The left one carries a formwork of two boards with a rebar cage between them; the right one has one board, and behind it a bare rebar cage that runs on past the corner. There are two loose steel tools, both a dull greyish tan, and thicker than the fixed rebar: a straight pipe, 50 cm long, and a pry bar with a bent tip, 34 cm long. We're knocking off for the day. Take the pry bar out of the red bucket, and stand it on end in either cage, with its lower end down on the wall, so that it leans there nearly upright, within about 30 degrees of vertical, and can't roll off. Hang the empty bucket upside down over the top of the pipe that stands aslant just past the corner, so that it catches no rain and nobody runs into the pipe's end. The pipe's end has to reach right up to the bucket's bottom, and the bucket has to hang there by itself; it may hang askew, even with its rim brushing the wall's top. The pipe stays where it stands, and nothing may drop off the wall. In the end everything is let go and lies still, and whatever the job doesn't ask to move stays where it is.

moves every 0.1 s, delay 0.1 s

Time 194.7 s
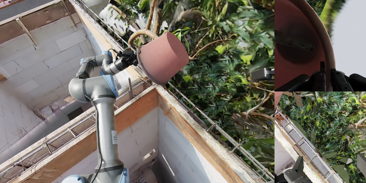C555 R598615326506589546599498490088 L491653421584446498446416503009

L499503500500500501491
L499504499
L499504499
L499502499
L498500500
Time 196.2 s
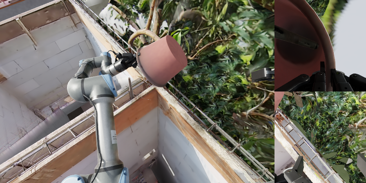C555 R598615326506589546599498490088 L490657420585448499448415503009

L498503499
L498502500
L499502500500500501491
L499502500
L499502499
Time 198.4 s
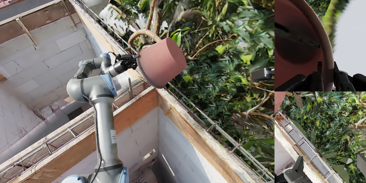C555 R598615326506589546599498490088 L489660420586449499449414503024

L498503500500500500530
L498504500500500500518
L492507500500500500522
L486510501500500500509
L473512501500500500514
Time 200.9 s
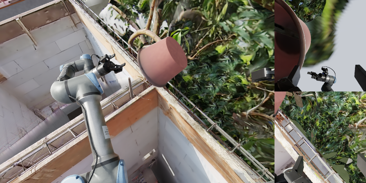C555 R598615326506589546599498490088 L461662420586449499449414502087

done
